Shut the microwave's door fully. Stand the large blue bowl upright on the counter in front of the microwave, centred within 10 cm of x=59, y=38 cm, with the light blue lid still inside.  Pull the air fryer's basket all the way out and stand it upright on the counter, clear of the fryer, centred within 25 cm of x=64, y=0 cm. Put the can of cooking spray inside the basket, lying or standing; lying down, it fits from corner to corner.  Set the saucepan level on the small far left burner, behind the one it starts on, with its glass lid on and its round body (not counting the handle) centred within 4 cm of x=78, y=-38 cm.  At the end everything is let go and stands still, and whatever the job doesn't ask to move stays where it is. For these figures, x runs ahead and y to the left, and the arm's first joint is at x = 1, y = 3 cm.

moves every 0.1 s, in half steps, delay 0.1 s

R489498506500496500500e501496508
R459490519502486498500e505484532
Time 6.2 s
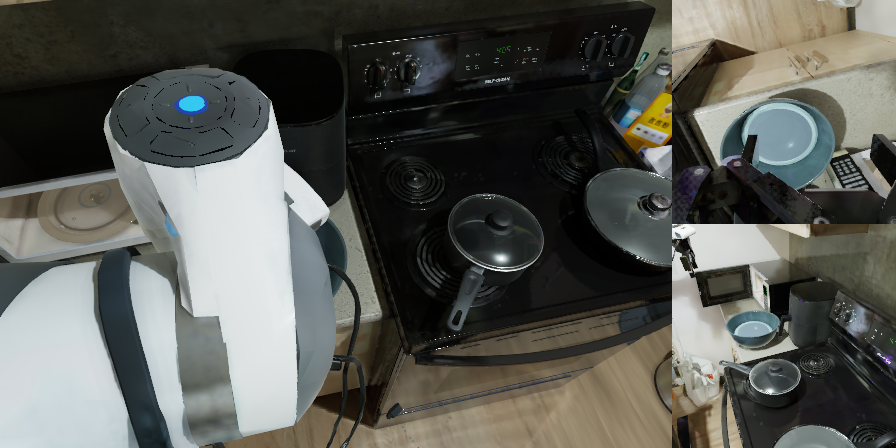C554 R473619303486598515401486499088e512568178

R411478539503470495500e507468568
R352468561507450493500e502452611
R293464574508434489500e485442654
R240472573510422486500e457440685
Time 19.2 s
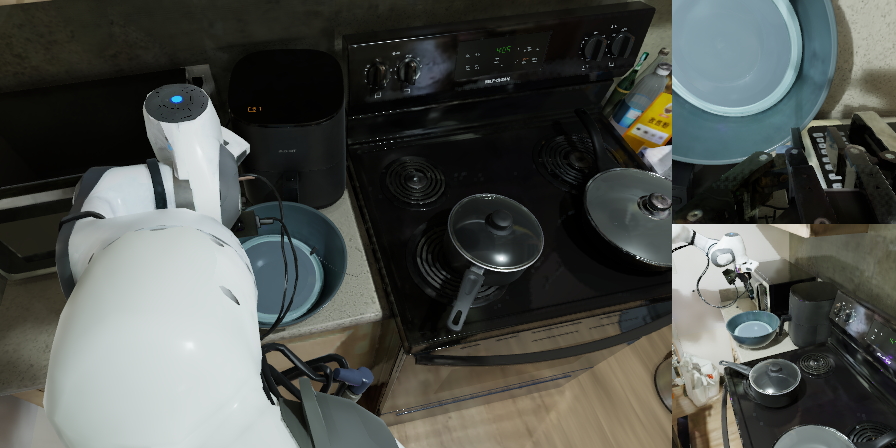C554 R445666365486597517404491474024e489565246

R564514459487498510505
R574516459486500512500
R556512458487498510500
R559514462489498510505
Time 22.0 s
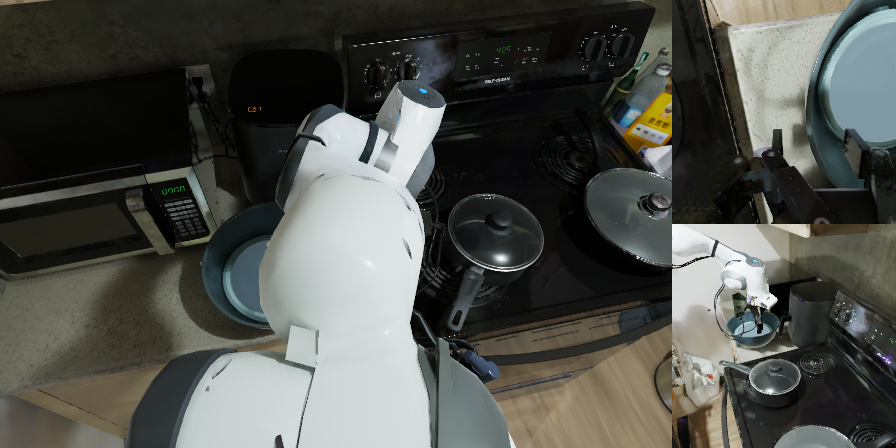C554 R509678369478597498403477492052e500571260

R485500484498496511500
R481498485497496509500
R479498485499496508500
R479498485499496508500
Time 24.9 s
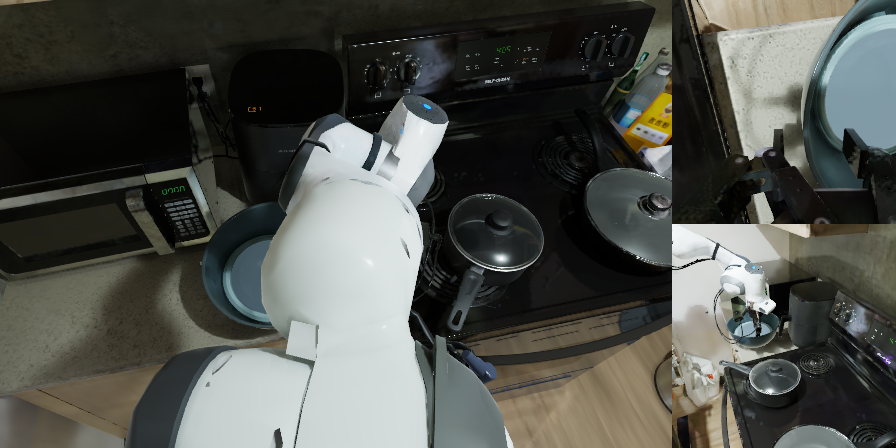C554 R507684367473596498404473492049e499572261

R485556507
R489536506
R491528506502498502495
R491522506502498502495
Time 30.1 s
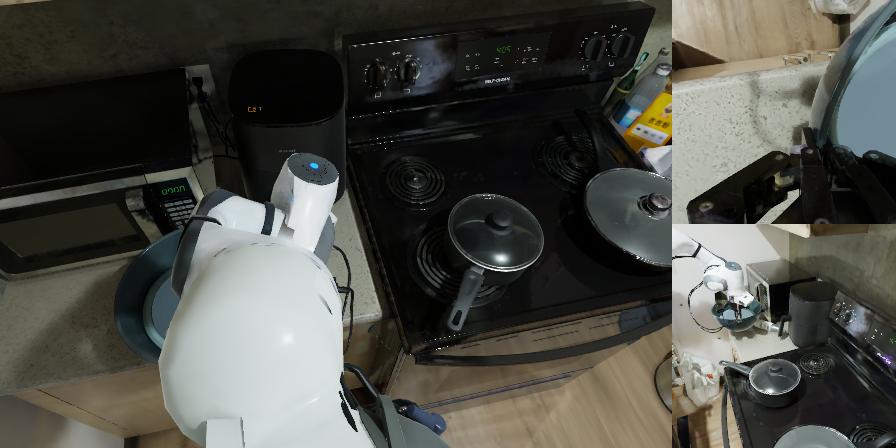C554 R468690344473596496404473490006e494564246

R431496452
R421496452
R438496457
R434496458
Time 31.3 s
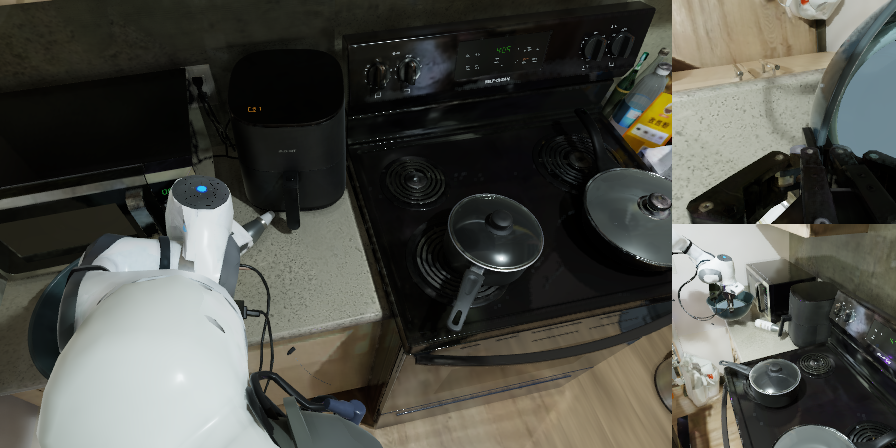C554 R434690333473596496404473489006e488564243

R424514508
R419516515
R429516514
R437522514
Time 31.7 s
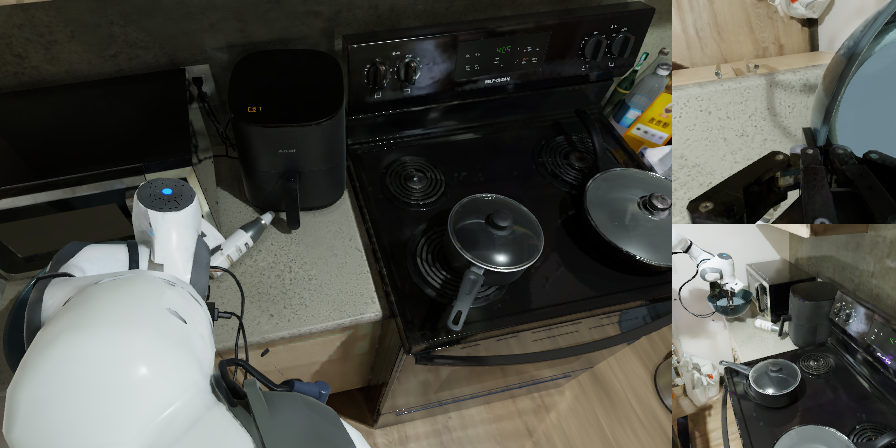C554 R422691333473596496404473489006e484566245

R449524512
R459524511
R465522510
R469518507
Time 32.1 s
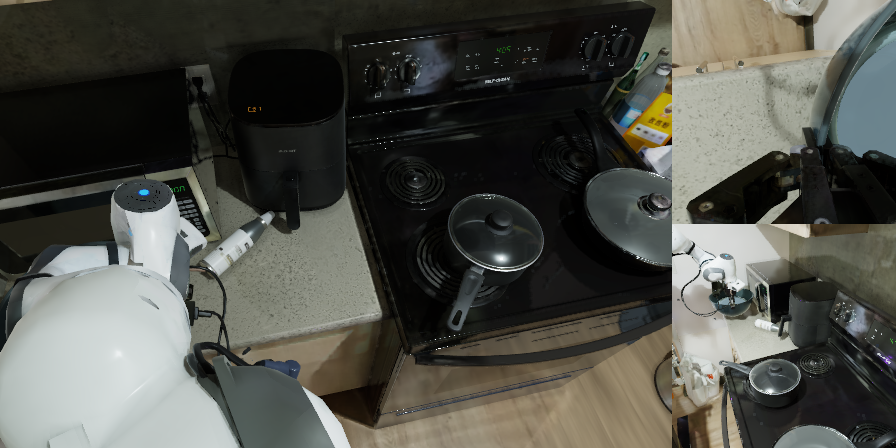C554 R415693335473596496404473490006e480568248

R479512506
R487514504
R492516501
R494520501
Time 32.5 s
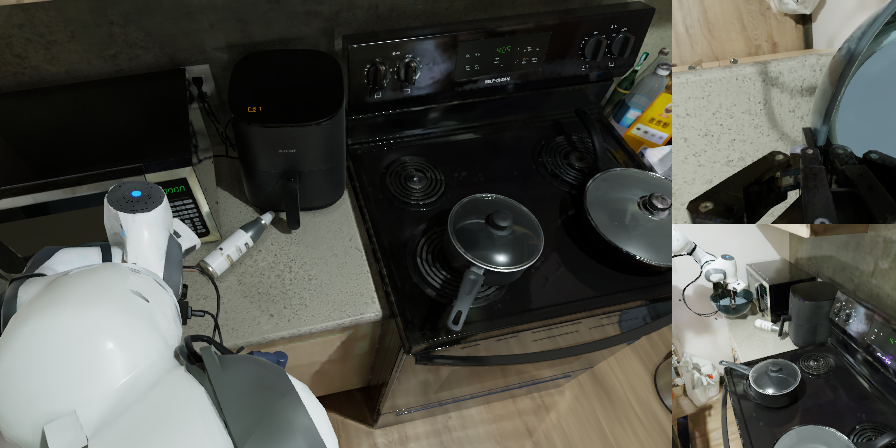C554 R412695336474596496404473490006e478570250

R496524499
R494522499
R494516499
R494508499
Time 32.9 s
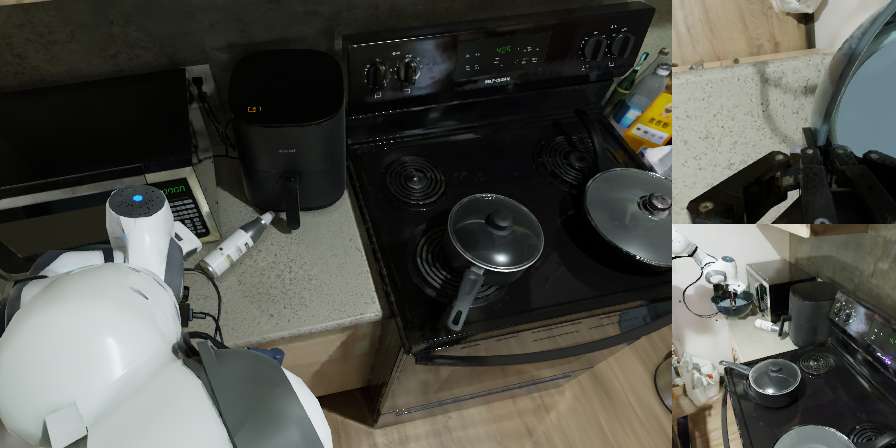C554 R412698336474597496404474490006e477571251

R495508497
R495508497
R497506494
R499506492
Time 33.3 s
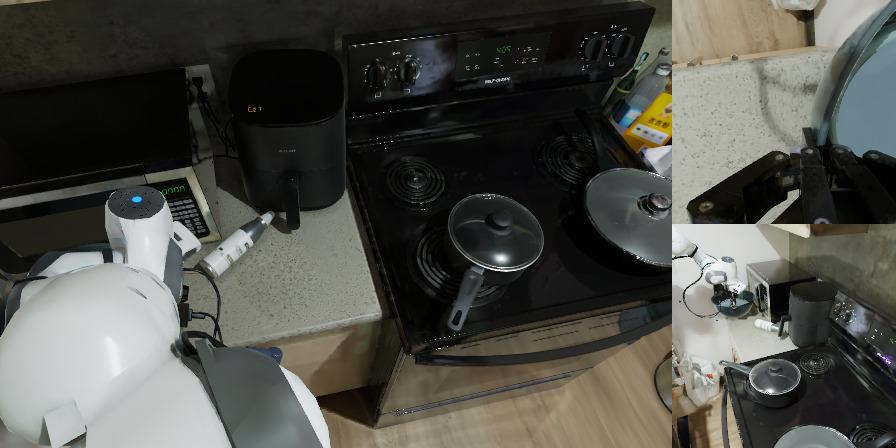C554 R412698336474597497404474490006e477571252

R501504492
R505504493
R507502493
R507502495
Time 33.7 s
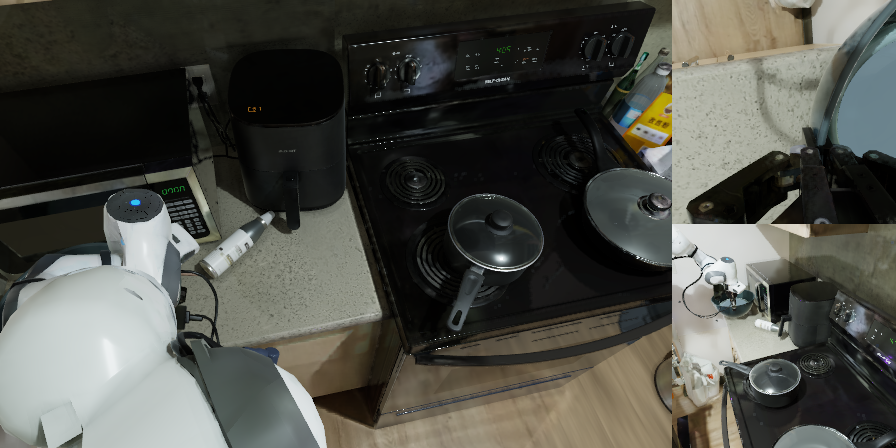C554 R411698336473596497404473491006e476571252

R507502495
R507502495
R507502495
R507502495
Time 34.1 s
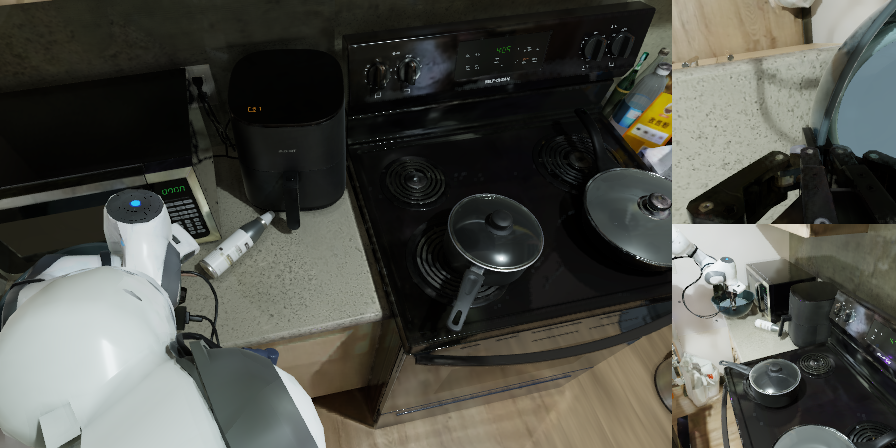C554 R411698336473596498404473491006e476571251

R507502495
R507502495
R506502497
R504502497
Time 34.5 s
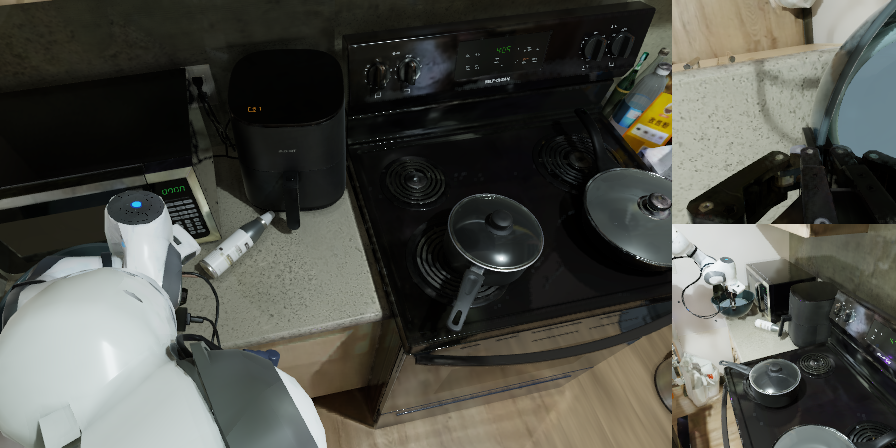C554 R411698336473596498404473491006e476571251

R502502500500498500533
R500502500500498500533
R500502500500498500531
R498498502500498500521
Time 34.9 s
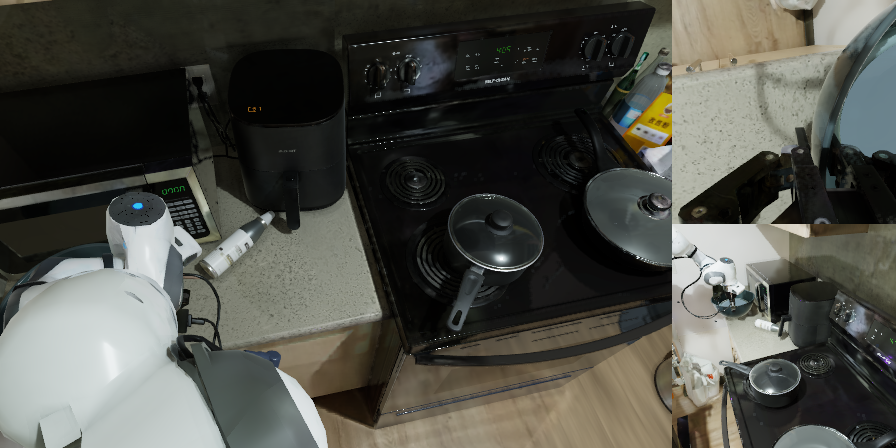C554 R412699335474596497404474491022e476571251

R495494507500498502511
R495494507
R495494507
R495494507
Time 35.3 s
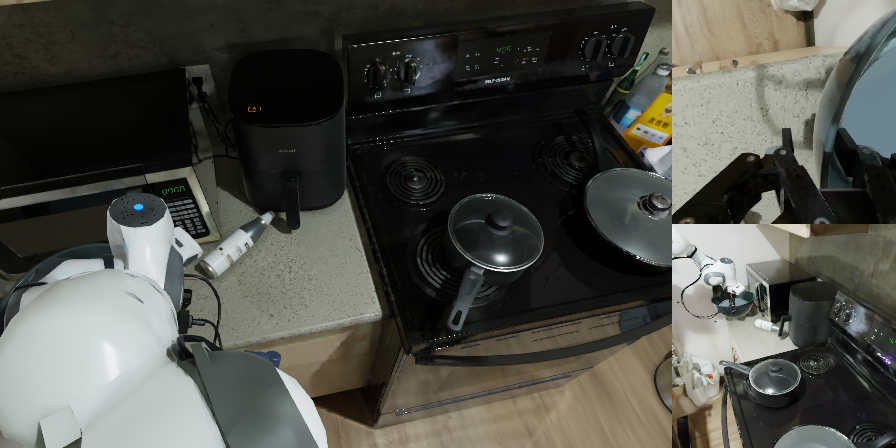C554 R412699335474596497404474491038e476571251

R495496507
R497498505
hold
hold
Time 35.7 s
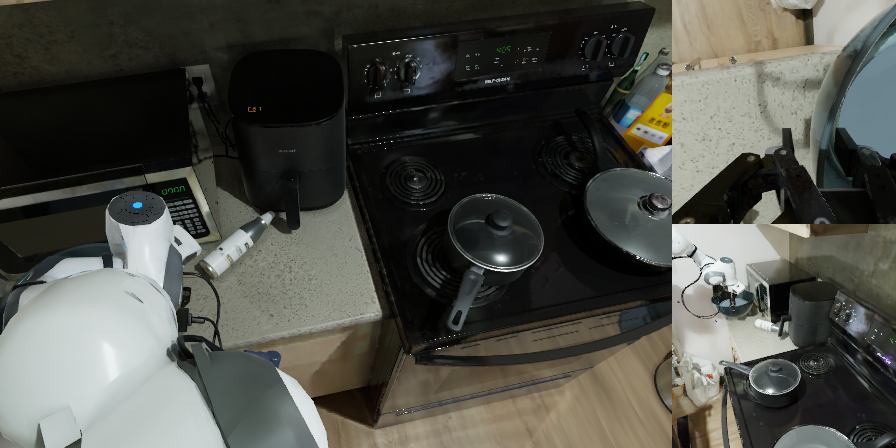C554 R412698335473596498404473490038e477571251

hold
R504480499
R510458500
R527424506
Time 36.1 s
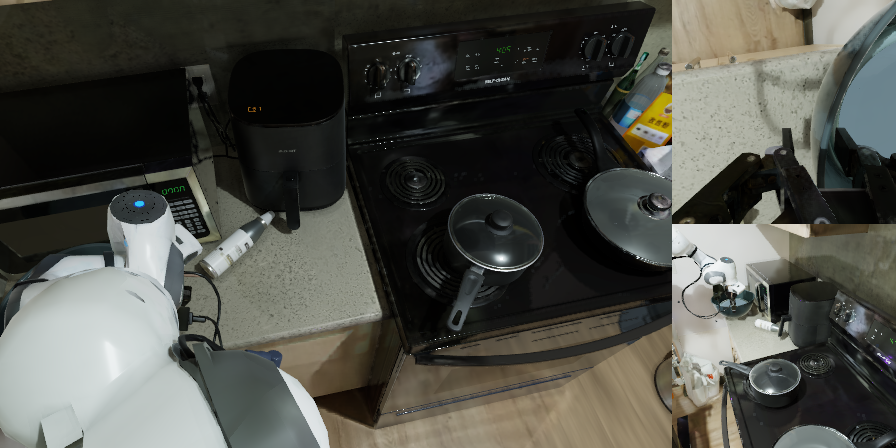C554 R412698336473596497404473491038e477570250

R546398509
R570418521
R586448531
R593480537501500494500
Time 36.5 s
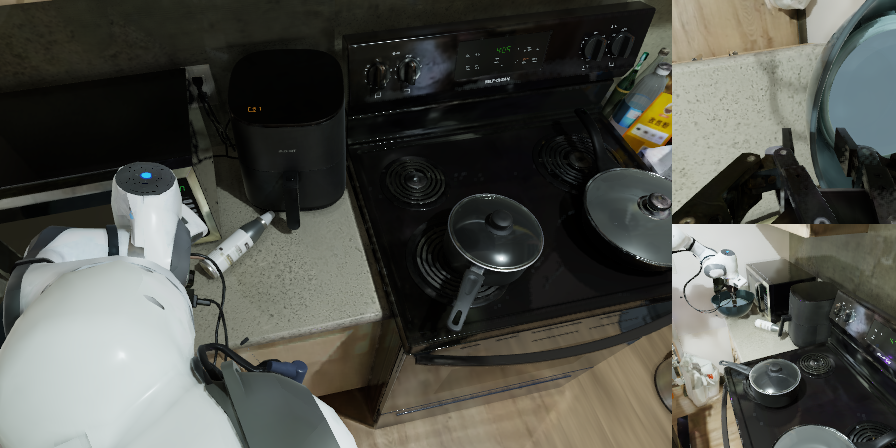C554 R417685339471596497405470491038e482567247

R589508548505500495500
R580522556510500498500
R570526559512500500500
R554536572519504507505
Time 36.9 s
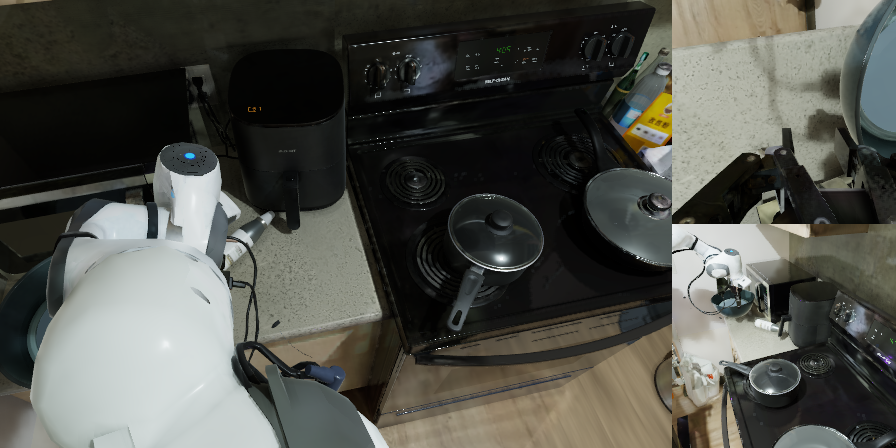C554 R430684346470595499405470491038e485567248

R542542582526506512505
R531544580526506512505
R527548579528508512500
R521550582533508513500
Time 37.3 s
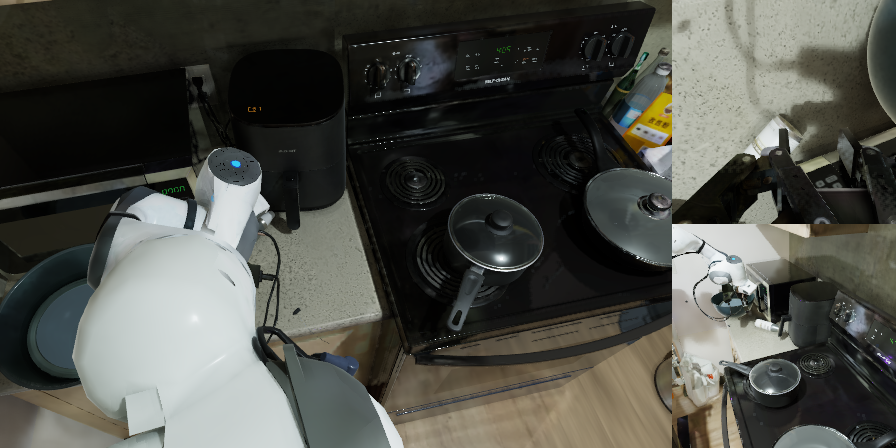C554 R437687358464593511407465490043e486569252

R516542572528506512500
R517544576531506513507
R518542584531508515507
R515536579528508512505
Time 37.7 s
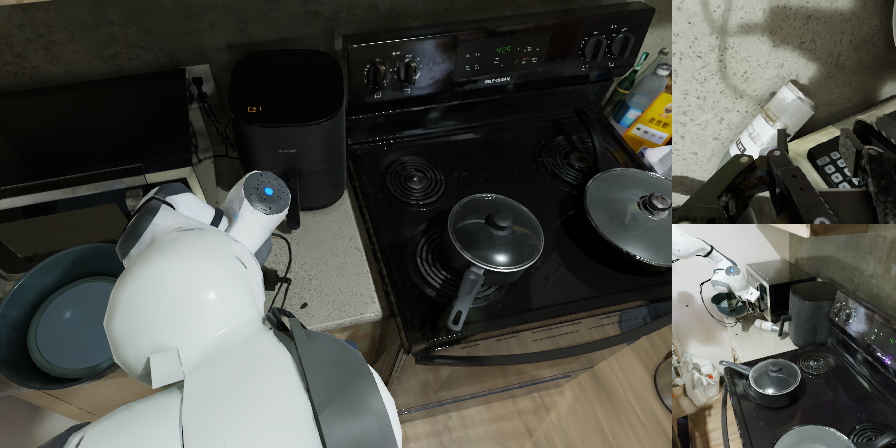C554 R440693368456586525410458487048e486572258

R518542584528508512500
R517542590531508513500
R515540583528508512500
R517542578526508508507
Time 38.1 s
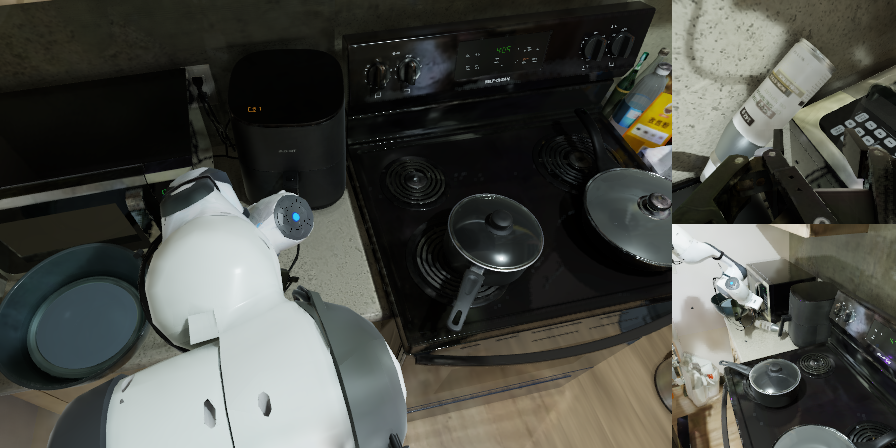C554 R442696379449577539414451484051e488577266

R518540570521506507507
R512536563519506505505
R511534553515506504500
R507530541512504502500
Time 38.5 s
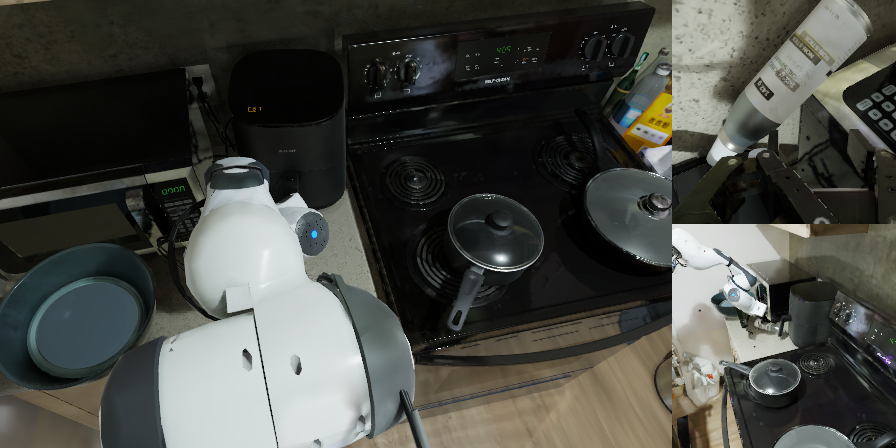C554 R445700388446568549417448480058e490582273

R503526532509504503500
R502524526509502503500
R502522522507502503500
R503524520507502503500
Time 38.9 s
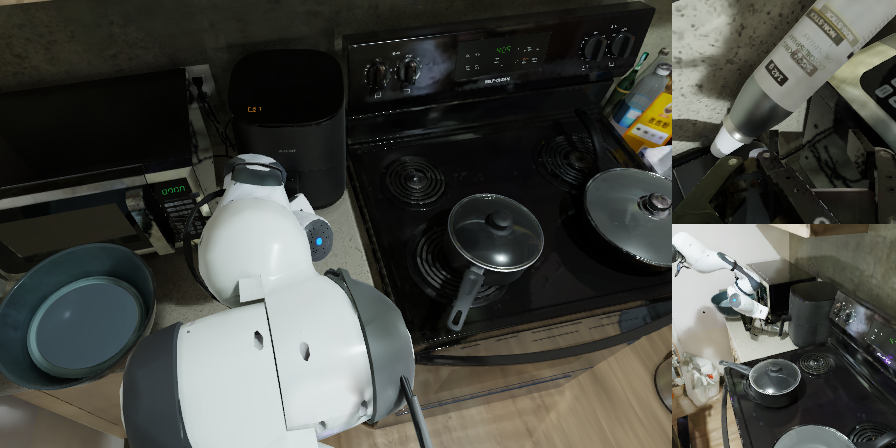C554 R445701393445564554418447478058e491586276

R503524518
R505524515504502501500
R504524510
R503522504
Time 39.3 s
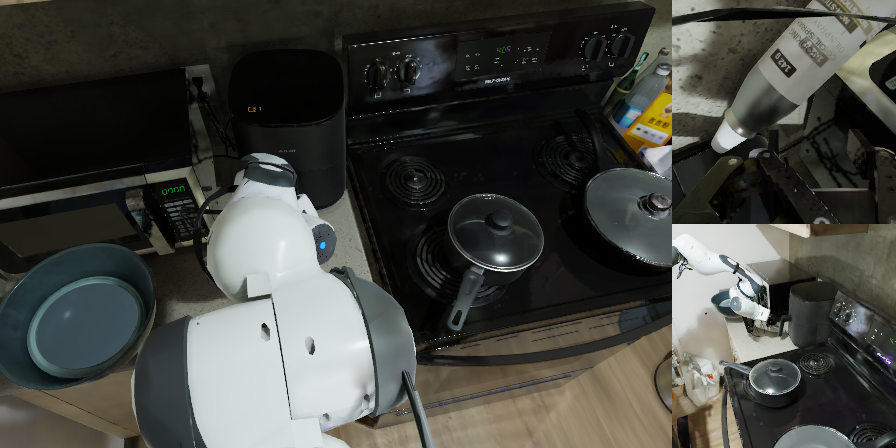C554 R446702396444561557419446477058e491588278

R502520500
R500518498
R500518498
R500516498
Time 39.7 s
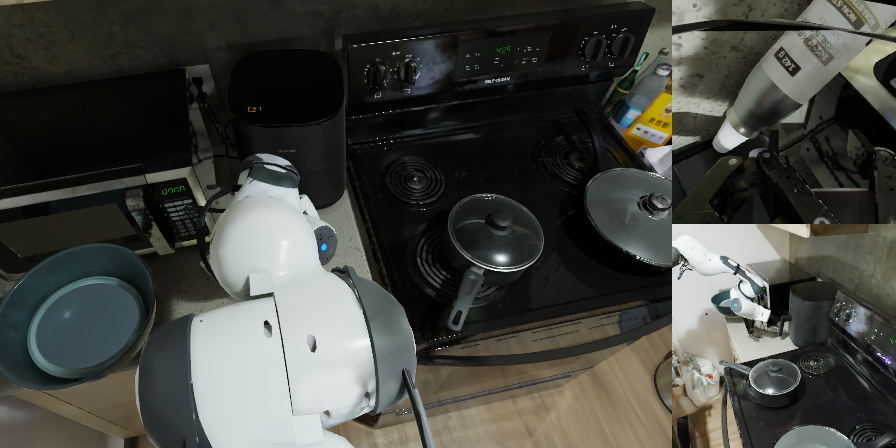C554 R446703397444560557419446477058e491588279

R500514498
R500508498
hold
hold
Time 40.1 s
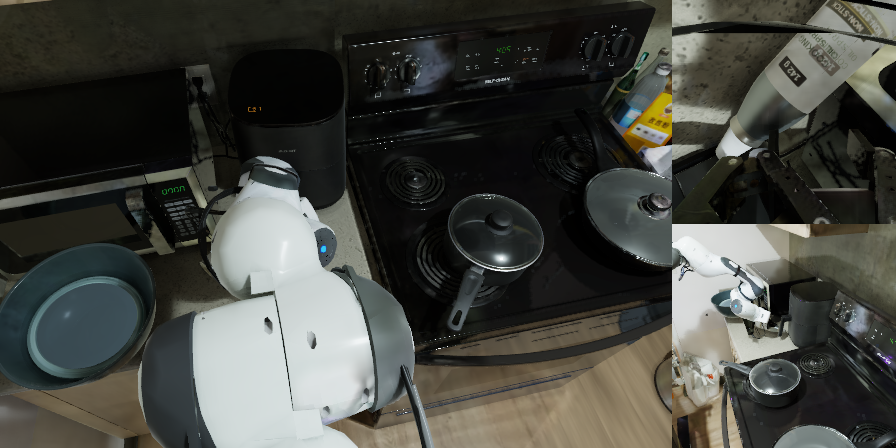C554 R446705396444560557419446477058e491589279

hold
hold
hold
hold
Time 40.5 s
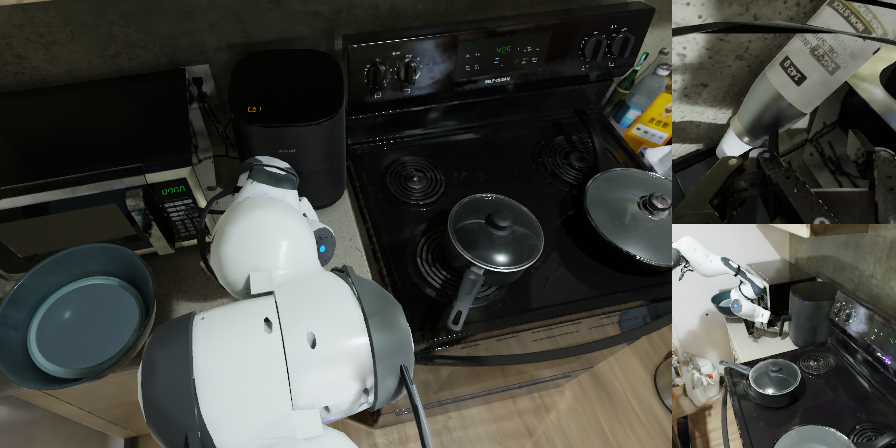C554 R446705397445561557418447477058e491589279

hold
R502500498492504499500
R501500496486510500500
R501500492476518502500
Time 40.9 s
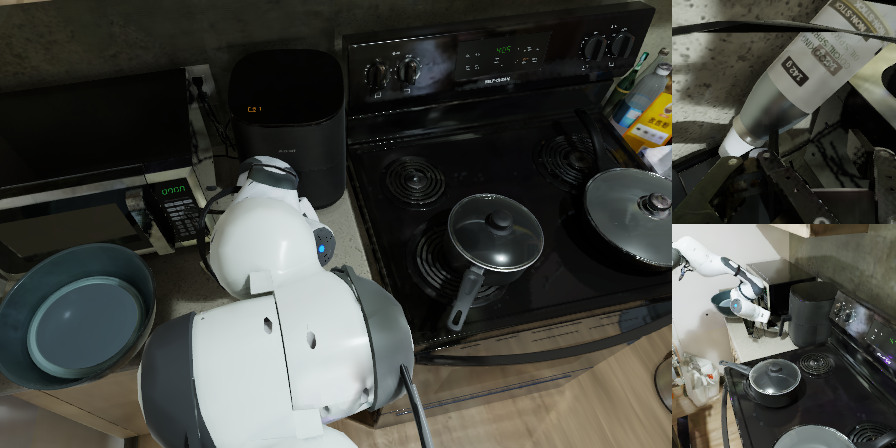C554 R446705397446562557418447479058e491589279

R500502488468524501500
R499502484462530502500
R497500482460532502500
R497500482458534503505
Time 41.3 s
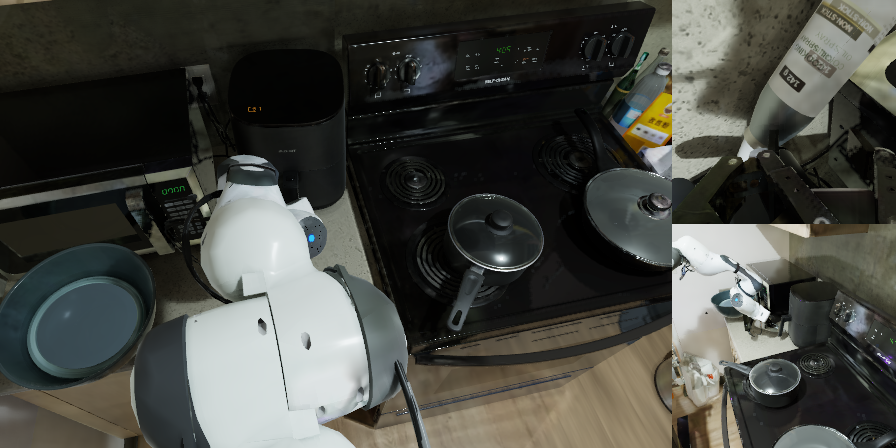C554 R447706396452570554417445498058e490589279

R498500478458534503505
R506504473456536501505
R511506466454536501500
R510506460454536501500
